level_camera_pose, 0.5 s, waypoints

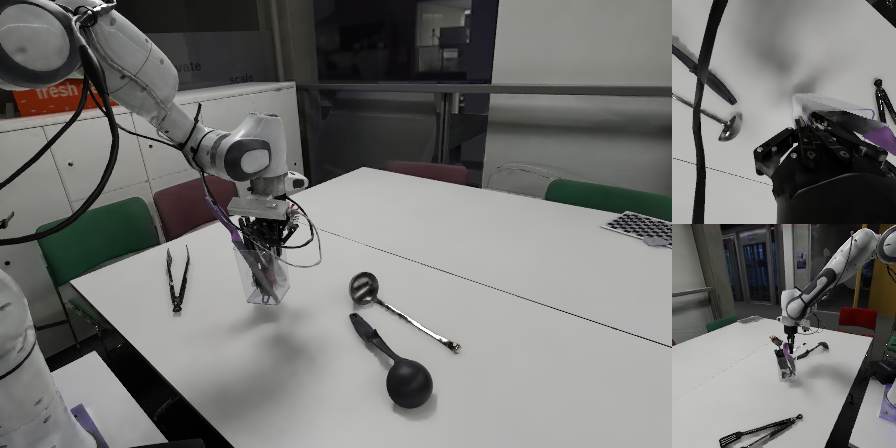R -180 466 878, -4 100 2, -97 -5 25, 4. Camera 643, -3 41 91, 100 6 0
R455617469496600502403495525004

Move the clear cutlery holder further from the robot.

R460622475495600502403494523000
